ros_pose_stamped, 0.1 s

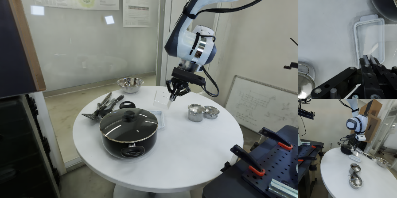R 562 54 157, 21 20 -96, 66 69 29, 3. Camera 42 555 515, 73 -51 -45, -56 -83 3
pose: {position: {x: 0.5616, y: 0.0539, z: 0.1566}, orientation: {x: 0.371, y: 0.917, z: 0.134, w: 0.058}}
gripper: {position: 0.0029}

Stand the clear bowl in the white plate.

pose: {position: {x: 0.5812, y: 0.0698, z: 0.1285}, orientation: {x: 0.328, y: 0.933, z: 0.096, w: 0.113}}
gripper: {position: 0.0002}
